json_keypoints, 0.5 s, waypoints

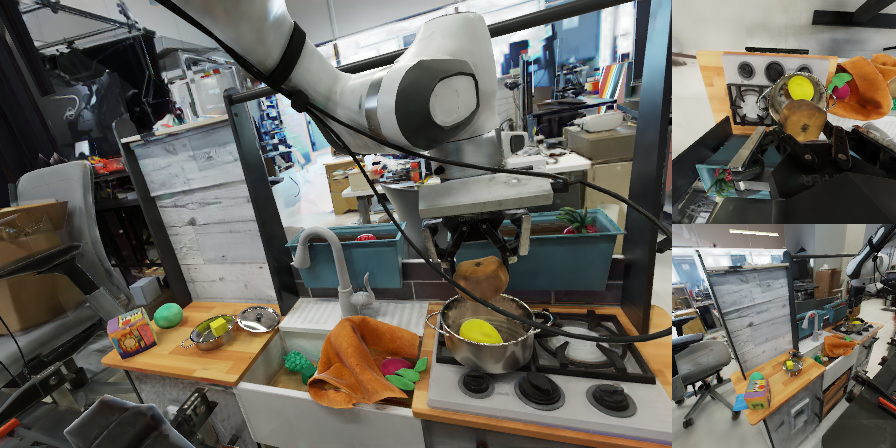R 665 -389 266, 8 -4 -100, -10 99 -4, 68. Camera 188 -407 537, 85 42 -31, 38 -90 -20
{"arm": {"points": [655.3, -384.9, 385.8, 668.8, -433.1, 268.2, 660.2, -345.5, 264.3]}}

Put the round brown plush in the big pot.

{"arm": {"points": [662.6, -384.1, 331.6, 677.4, -413.7, 213.8, 670.8, -366.4, 210.8]}}
